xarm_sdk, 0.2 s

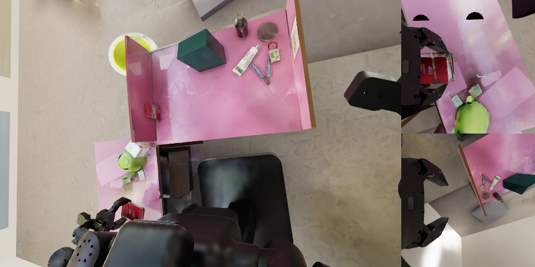R 413 -497 331, 60 -7 -80, 72 -39 58, 100. L -21 485 80, 0 -1 -100, 93 -37 0, 93. Camera 273 -237 853, 5 34 -94, -11 -93 -35
right.set_servo_cartesian([412.5, -497.4, 330.9, 144.2, -10.4, 68.9])
right.set_gripper_position(792)
left.set_servo_cartesian([-21.5, 485.2, 79.6, 179.9, 0.5, 68.5])
left.set_gripper_position(730)

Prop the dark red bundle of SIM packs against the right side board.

right.set_servo_cartesian([412.4, -497.3, 330.8, 144.2, -10.4, 68.9])
right.set_gripper_position(788)
left.set_servo_cartesian([-20.6, 485.1, 81.5, 179.6, 0.5, 68.4])
left.set_gripper_position(617)
